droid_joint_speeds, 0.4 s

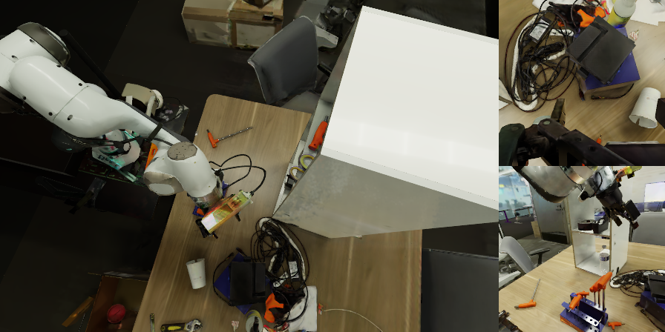R joints 1 1 -19 -129 -35 155 -135, 596 -221 416, 39 -39 -84, -59 -80 10, 82. Camera 681 -255 1271, -8 29 -95, 96 27 0

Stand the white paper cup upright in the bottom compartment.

[-0.09, 0.16, -0.04, -0.04, 0.07, 0.13, 0.00, 0.00]
